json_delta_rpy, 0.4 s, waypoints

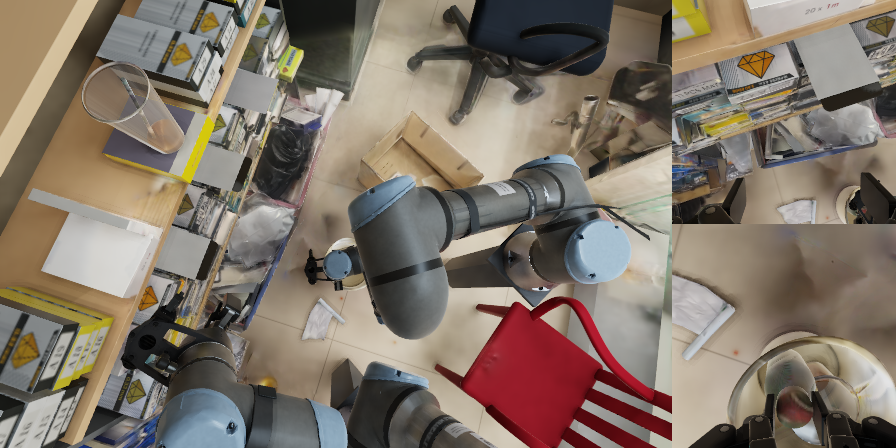R 328 66 258, 0 -1 -100, 79 -62 1, 33. L 389 326 817, 41 10 -91, 25 -97 0, 87. Camera 280 116 1410, 15 -14 -98, -67 -74 0

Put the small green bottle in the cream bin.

{"right": {"position": {"x": 20.9, "y": -6.1, "z": -64.1}, "rotation": {"roll": -1.1, "pitch": 0.5, "yaw": 0.0}, "grip": 0.00}, "left": {"position": {"x": 0.2, "y": 0.0, "z": 0.1}, "rotation": {"roll": 0.1, "pitch": -0.1, "yaw": -0.1}}}
